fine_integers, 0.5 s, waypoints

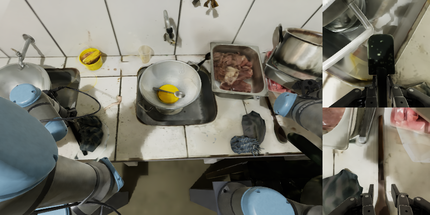R 362 -580 209, 20 0 -98, 0 -100 0, 37. L 363 422 166, 12 8 -99, 53 -85 0, 21. Camera 68 2 901, 44 -3 -90, -3 -100 1
36234,-58049,20884,-31225,-42,-3219,3661,36293,42225,16569,-29754,-8499,-2109,2143

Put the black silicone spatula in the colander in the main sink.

36233,-58049,20892,-31226,-42,-3223,3606,36455,43090,17260,-30372,-6417,-2088,0
